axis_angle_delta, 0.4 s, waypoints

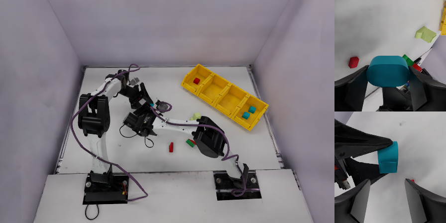R 336 127 111, 89 -14 -43, -40 -69 -61, 54. L 391 125 89, 8 -68 -73, 21 -71 68, 63. Camera -159 38 931, 51 -2 -86, -2 -100 1

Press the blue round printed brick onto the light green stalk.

right position: 2.7 -0.7 -1.2; rotation: 0.41 -0.62 0.67 2.5; gripper: 5.4
left position: 0.0 0.0 -0.2; rotation: 0.66 0.72 -0.20 0.6; gripper: 2.2
